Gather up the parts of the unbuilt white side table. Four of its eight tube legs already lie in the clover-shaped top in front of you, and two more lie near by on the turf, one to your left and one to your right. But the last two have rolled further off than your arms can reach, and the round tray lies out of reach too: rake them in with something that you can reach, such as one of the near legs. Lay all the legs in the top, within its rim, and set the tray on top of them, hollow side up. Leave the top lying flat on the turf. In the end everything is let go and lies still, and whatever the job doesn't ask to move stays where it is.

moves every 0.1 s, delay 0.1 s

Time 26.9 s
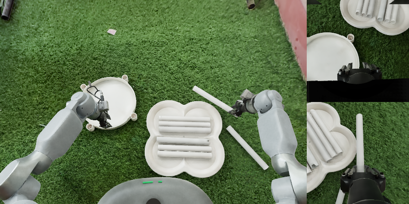C567 R598779354478595520554494584028e605681252 L445782338520598504521500402040e400679255

R445487486497475501490
R442493483499474501490
R441497480500474501490
R452503481500479500490
R461507484500483500490
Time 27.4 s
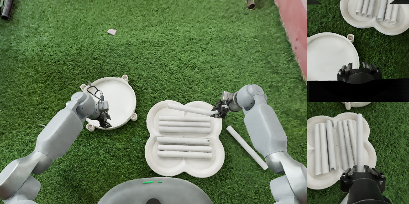C567 R571776346471595507514497599028e604682253 L445782338520598504521500402040e400679255

R478518490500490500490
R489528495500495500490
R498527496
R500520497
R501509500
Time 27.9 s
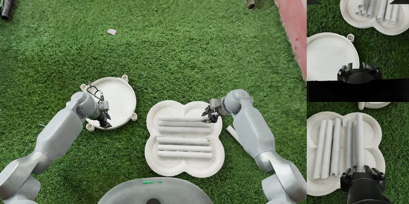C567 R565786343470595505504496600028e600684255 L445782338520598504521500402040e400679255

R500503500
hold
hold
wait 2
R501499501500500500529
R501499501500500500529
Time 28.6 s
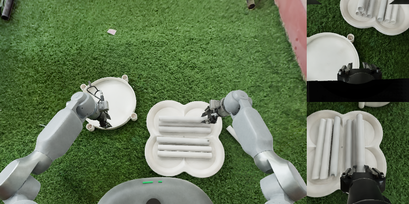C567 R565787343471595505504497600030e599684255 L445782338520598504521500402040e400679255

R500500500500500500525
R500501499499500500508
R500487499
R500472500
R509469499501504500500
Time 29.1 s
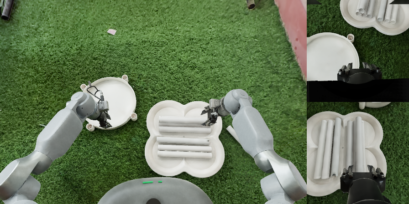C567 R564782343470595503504498600055e601683253 L445782338520598504521500402040e400679255

R519475494500508501500
R535490484498514502500
R546500482497519502500e527493473
R556508476496522502500e527492468
R561509474497523501500
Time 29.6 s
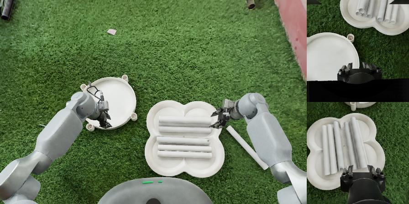C567 R579778336468594508530502595055e611681242 L445782338520598504521500402040e400679255

R562510472497524501500
R560508473498523501500
R559507473499523500500
R559507471499522500500
R551505474499519500500
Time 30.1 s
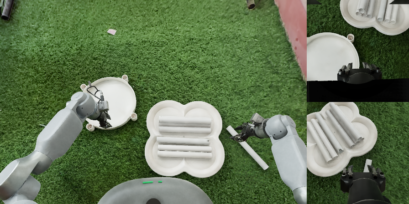C567 R607784320471594517565507575055e619679225 L445782338520598504521500402040e400679255

R546504479500516499500
R532502485500512499500
R524501489500509500500
R512499496500504500500
R507499498
